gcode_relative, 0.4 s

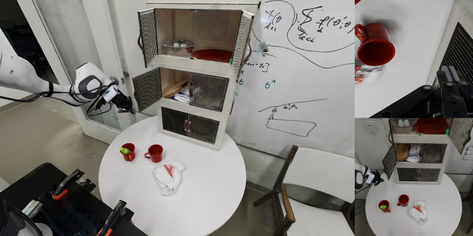R 619 224 288, 33 -39 -86, 94 24 25, 0. Camera 117 -355 821, 68 38 -62, 49 -87 0

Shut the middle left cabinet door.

G91 G1 X45.8 Y-19.0 Z33.3 A-0.7 B-10.6 C-19.9 S0.3
